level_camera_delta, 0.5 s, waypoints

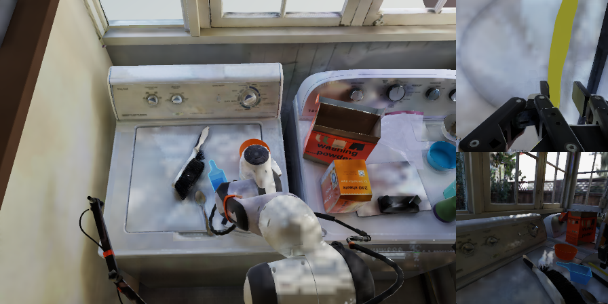R 77 1185 450, 1 100 2, -94 0 34, 29. Camera 1239, 0 88 47, 100 0 0

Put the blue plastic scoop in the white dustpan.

R440450540499455501536
